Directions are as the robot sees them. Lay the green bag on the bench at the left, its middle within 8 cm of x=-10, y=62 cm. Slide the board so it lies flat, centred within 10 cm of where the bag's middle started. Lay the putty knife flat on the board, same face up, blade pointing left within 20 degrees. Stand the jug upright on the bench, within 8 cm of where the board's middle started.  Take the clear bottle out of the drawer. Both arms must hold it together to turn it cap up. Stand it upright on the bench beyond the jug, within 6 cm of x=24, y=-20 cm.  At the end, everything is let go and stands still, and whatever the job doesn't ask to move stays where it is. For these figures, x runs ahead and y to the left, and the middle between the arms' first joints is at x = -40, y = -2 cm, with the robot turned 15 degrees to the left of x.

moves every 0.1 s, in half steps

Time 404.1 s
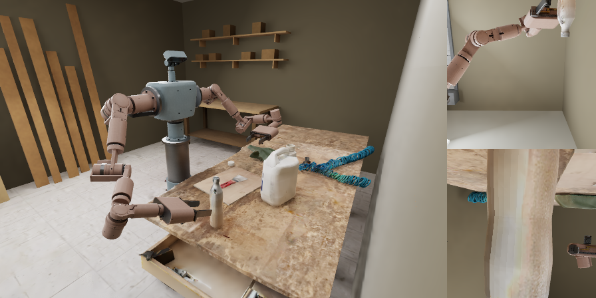C520 R475636450571538559434508575081e391600467 L540607584439517423578499438082e539601695

R435498432448458502500
R437506429437448500500
R441502426436446499500
R443496427436446499500
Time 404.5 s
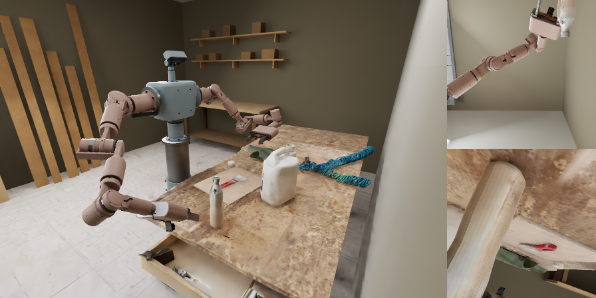C520 R461639437548566557412535533081e395571452 L540607584439517423578499438082e539601695

R450504422436446499500
R456516417433444500500
R465530405433444500500
R471544400433444500500
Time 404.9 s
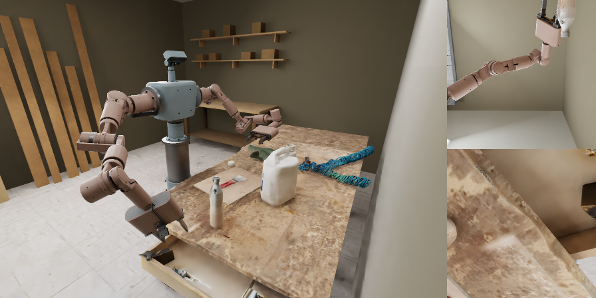C520 R452644417529590532411538474081e396568452 L540607584439517423578499438082e539601695

R475546395433446500500
R476548394433444500500
R473554399437448500500
R475556404440452500500
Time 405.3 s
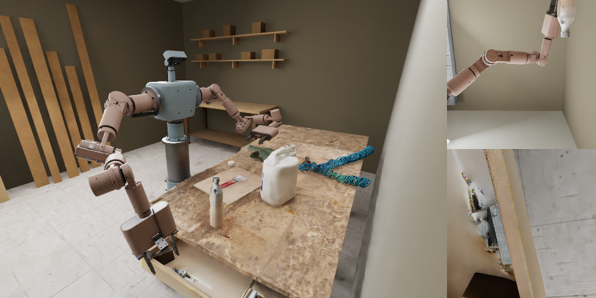C520 R448653394524597495433513427081e389581454 L540607584439517423578499438082e539601695

R480564435460466502500
R485570466478480501500
R495572488491492499500
R496576502
